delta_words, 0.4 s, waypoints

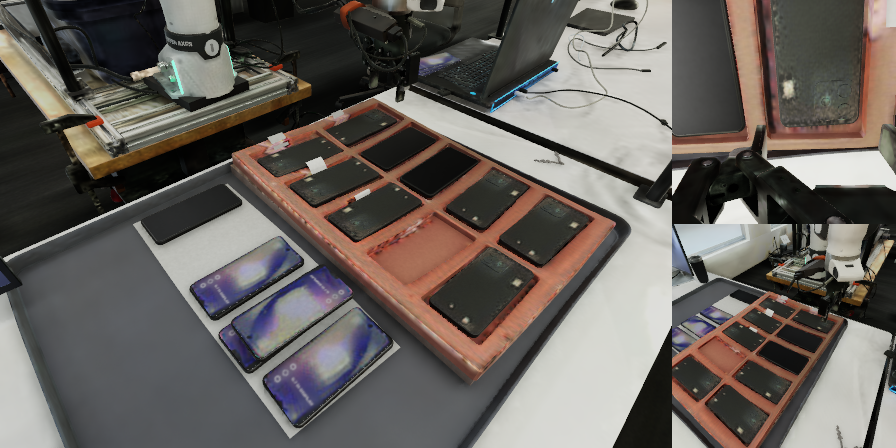R 115 370 798, 1 100 -1, -60 1 80, 80. Camera 466, 1 69 72, 100 -2 0

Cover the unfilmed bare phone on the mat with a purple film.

R right 89 up 4 away 153 cw 3 close 1
